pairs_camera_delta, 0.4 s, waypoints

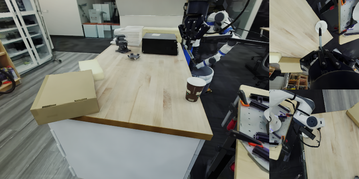R 225 -180 558, -10 92 37, 55 36 -75, 9. Camera 433, 0 -83 -55

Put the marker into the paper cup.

position x=+42 y=+29 z=-9 rotation rx=-8.1 ry=-17.9 rz=+10.1 grip=-9
